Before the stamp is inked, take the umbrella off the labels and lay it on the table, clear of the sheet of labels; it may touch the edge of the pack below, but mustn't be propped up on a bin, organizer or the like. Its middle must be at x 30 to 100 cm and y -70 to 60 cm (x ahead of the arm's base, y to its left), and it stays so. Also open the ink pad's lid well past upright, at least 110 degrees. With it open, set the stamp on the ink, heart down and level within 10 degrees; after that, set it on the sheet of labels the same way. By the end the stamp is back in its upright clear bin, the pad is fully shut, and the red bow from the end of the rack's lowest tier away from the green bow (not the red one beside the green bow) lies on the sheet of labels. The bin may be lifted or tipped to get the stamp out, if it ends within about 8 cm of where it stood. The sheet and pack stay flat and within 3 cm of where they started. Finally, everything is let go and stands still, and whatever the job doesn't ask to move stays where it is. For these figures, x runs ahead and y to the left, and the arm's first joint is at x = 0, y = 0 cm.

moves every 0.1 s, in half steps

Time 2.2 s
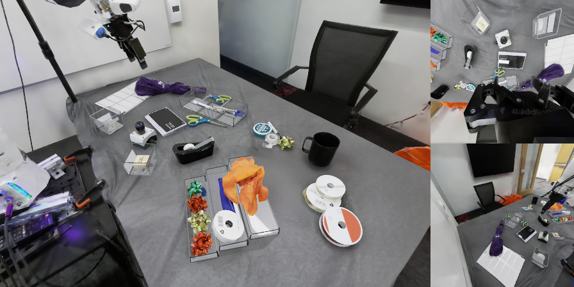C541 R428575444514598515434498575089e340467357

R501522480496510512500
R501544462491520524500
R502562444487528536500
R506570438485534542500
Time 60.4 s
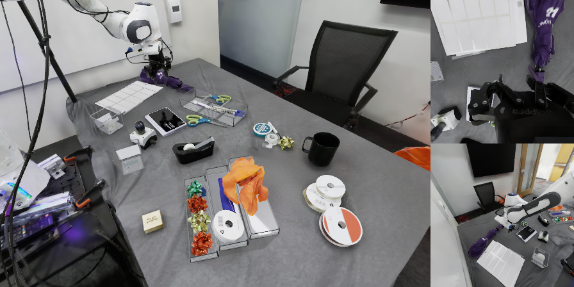C541 R423624516496599511568495573068e370504420

R543492415486504514489
R545492415486504512491
R549492415486504512500
R549492415486506512500
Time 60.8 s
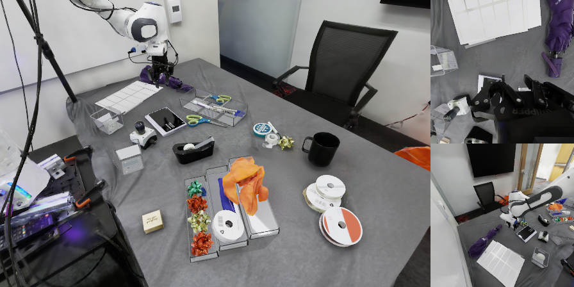C541 R428624500487599500570509571057e374501415

R551494417486506512500
R551494417486506512500
R553494418486506510500
R553494418486504510500
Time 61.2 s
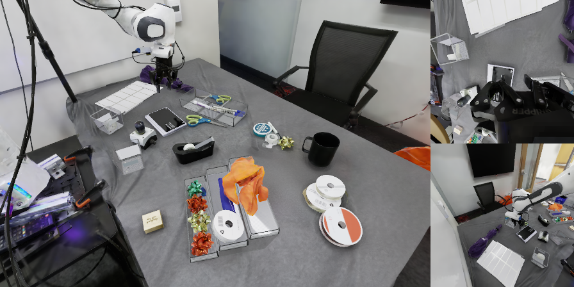C541 R431624488480598492571520568057e376500413

R555496416484504510500
R557496416484504510500
R559496416484504508500
R562510422482504507500
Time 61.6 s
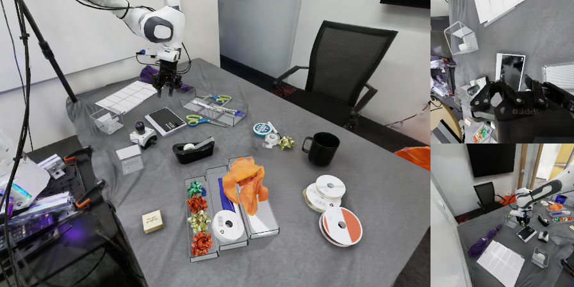C541 R435623473471595484571532563057e380500410

R566524426480504509500
R564530444484502506500
R563554472486502504500
R558566494488500500500
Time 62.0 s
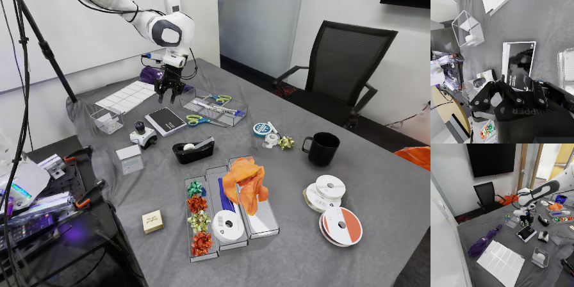C541 R438626461463590478570543557057e384503410

R556572508490498500500
R552558516492498496500
R549552518494498496500
R547544517494500496500
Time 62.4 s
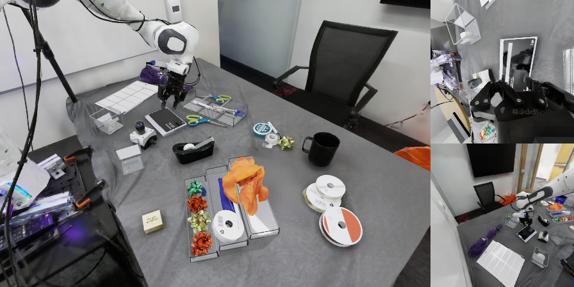C541 R439633461461589474568546556057e387509413

R548538515494500496500
R548538515496500496500
R546538515496502494500
R544538515496502494500
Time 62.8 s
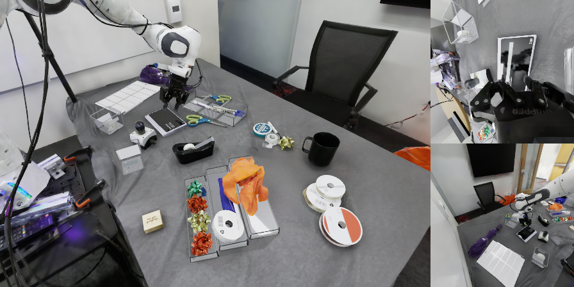C541 R440636462461588473568548556057e388513414

R542536515496502496500
R542534515496502496500
R540530515498502494500
R538524515498502494500
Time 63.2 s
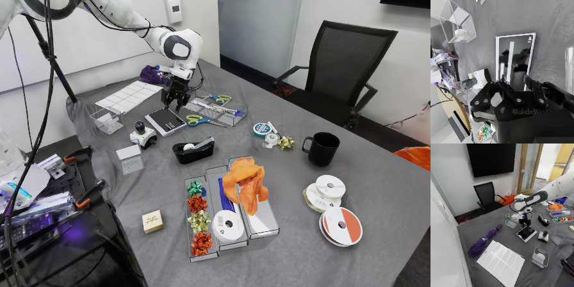C541 R441638462460587471567549555057e390516415

R536520513498502494500
R536518515498502494500
R536516513498502494500
R536518513498502494500
